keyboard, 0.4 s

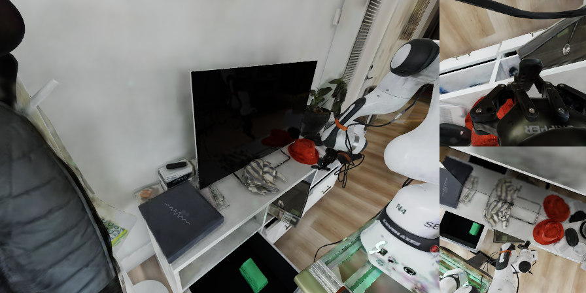R 639 661 861, -9 98 18, -93 -2 -37, 37. Camera 1222, 1 52 85, 100 -2 0

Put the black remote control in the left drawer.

> a38 f3 s44 k3 l1 x37
